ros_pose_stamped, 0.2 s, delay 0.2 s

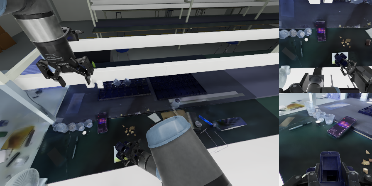R 247 76 64, 54 65 -53, 77 -64 0, 46. L 377 190 518, -1 0 -100, -1 -100 0, 88. Camera 54 0 786, 67 -11 -74, -16 -99 0
right_pose: {position: {x: 0.2470, y: 0.0757, z: 0.0636}, orientation: {x: -0.792, y: -0.370, z: -0.440, w: 0.206}}
right_gripper: {position: 0.0456}
left_pose: {position: {x: 0.3771, y: 0.1898, z: 0.5184}, orientation: {x: -1.000, y: 0.003, z: 0.003, w: 0.001}}
left_gripper: {position: 0.0875}

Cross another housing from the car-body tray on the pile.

right_pose: {position: {x: 0.2469, y: 0.0752, z: 0.0554}, orientation: {x: -0.792, y: -0.369, z: -0.441, w: 0.205}}
right_gripper: {position: 0.0579}
left_pose: {position: {x: 0.3772, y: 0.1898, z: 0.5183}, orientation: {x: -1.000, y: 0.002, z: 0.003, w: 0.000}}
left_gripper: {position: 0.0876}
